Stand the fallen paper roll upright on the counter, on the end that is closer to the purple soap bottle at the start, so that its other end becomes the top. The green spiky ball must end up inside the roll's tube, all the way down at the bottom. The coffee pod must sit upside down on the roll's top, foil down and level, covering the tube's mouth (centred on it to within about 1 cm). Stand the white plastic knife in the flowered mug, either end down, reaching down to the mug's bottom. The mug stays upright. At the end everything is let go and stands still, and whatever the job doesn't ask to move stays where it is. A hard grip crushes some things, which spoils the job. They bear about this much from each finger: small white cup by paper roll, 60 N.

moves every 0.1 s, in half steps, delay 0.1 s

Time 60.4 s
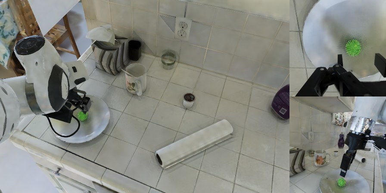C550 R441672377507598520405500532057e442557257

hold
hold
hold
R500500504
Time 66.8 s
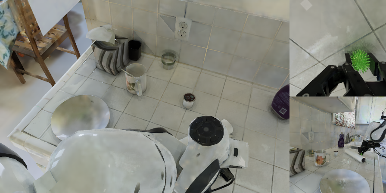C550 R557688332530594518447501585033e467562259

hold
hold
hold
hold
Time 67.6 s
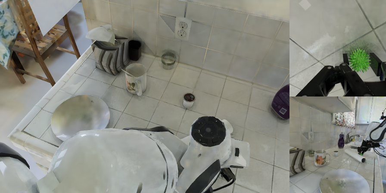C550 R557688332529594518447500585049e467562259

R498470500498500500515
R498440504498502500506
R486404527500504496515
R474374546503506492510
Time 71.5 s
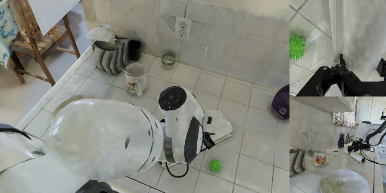C550 R552686358542588520455501589050e466567270

R498502498500500500460
R498502498500500502460
R498502496
R498502496
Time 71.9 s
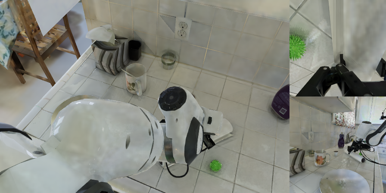C550 R553686357542588521455501590050e466567270

R496502498
R494502499
R494474499492492499490
R494446497484484499490
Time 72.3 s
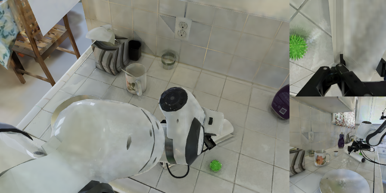C550 R553686357542588521455501589050e466567269

R495408489464466495490
R500374480447450489490
R503368472437440486490
R503380468431434486490
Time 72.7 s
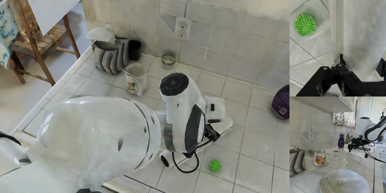C550 R552674356542590511437520575050e464564265

R505404462427432485490
R509426463425432483490
R511440463425430483490
R511446465425430483490
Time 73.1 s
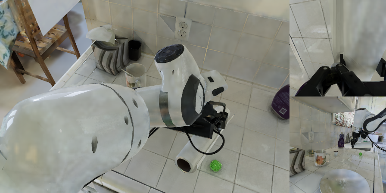C550 R553663351548588496419546537050e461562262

R511446465425432483490
R511442465425432481490
R511440463425432481490
R510438461425432481490
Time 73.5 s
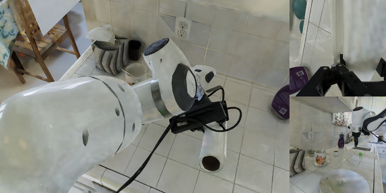C550 R554659347559580484419557486050e460561262

R508440459427432481490
R504444454427432483490
R503448448427432483490
R501450446427432483490
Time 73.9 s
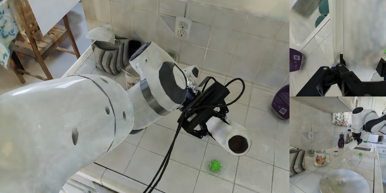C550 R557654343571568481437549439050e458560260

R501454444427432481490
R499458446427432481490
R497470447431432484490
R496480451435434486490
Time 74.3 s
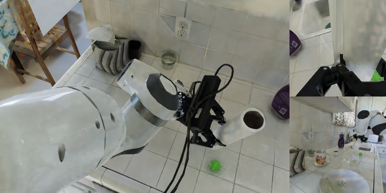C550 R558651337583554485468523408050e456558255

R498502460449446489490
R499518466463458493490
R500512476478474494490
R499500486490486497490
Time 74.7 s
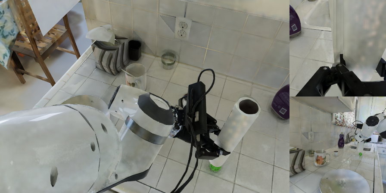C550 R558655332587548493491501400050e455557251

R501486494496492498490
R504478500
R504476500
R504476500
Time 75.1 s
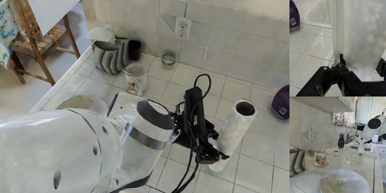C550 R558656331588548493493498400050e455556251

R504480498
R502486496
R498494498
R496500500
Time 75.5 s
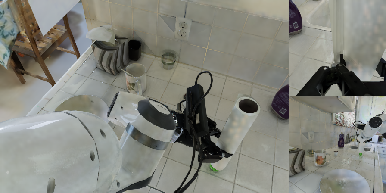C550 R559653331588547495495500400050e454556249

R496504502
R498504502
hold
hold
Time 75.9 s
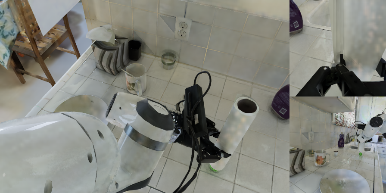C550 R558653331588547495495499400050e454556249

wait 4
R504504502
R504508502
R504514504
R506520505
R506524505
R506526505
R505526507
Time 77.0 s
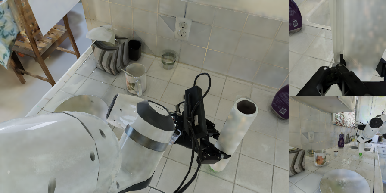C550 R558655331588547495495498400050e454556250

R505524507
R505524507
R505526507
R505524509
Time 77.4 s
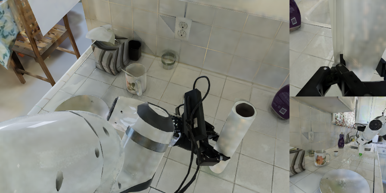C550 R558658331588547495495498400050e455557252

R505526509
R505526509
R505524509
R505528509
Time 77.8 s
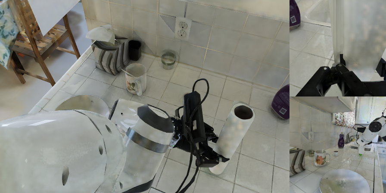C550 R558660331588546495495499400050e456557253

R505532507
R505536507
R503540506
R504544504
